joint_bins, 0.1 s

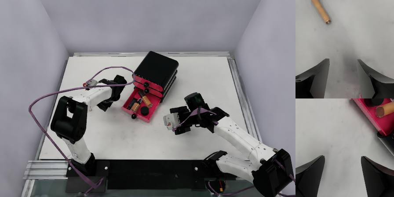R joints 33 62 44 -39 -26 -69, 202 -120 134, 18 64 -74, 90 20 39, 60. L joints -24 102 68 -55 -44 -88, 329 264 83, 30 63 -72, 91 -41 1, 49. Camera -163 1 959, 51 2 -86, 1 -100 -2

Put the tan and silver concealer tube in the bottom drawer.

128 128 128 128 128 128 174 135 132 132 124 128 121 141
